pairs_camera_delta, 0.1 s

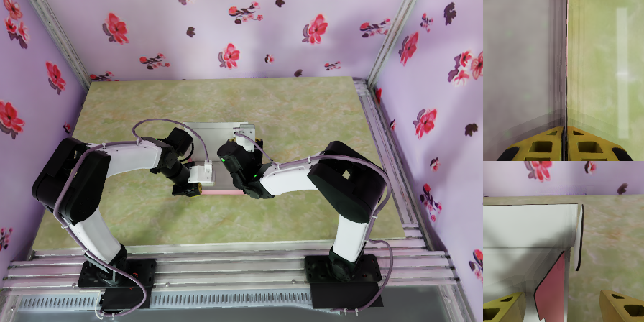R 12 -63 901, 3 -61 79, 100 -1 -4, 50. L -135 96 924, 43 52 74, 0 82 -58, 1. Camera 848, -1 -54 -84

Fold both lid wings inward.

R: position x=+4 y=-4 z=+0 rotation rx=+0.4 ry=-1.4 rz=-0.2 grip=-7 | L: grip=-1
